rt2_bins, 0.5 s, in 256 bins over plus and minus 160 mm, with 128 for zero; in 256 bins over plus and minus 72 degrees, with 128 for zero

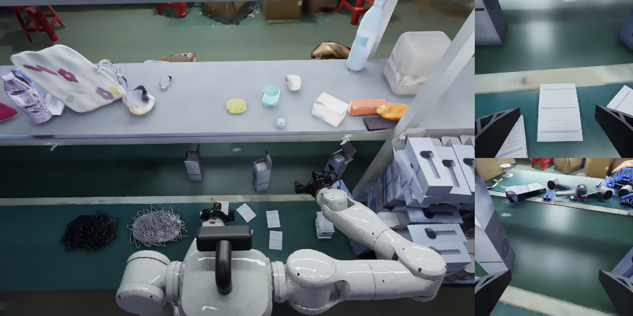R 468 -322 219, 79 19 -58, 24 -97 2, 89. L 407 59 52, 73 -5 -68, -8 -100 0, 90. Camera -154 -40 1290, 57 1 -82, 0 -100 -2

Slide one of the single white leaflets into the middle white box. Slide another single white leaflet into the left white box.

0 128 128 128 128 128 128 7 127 127 128 128 128 128 0
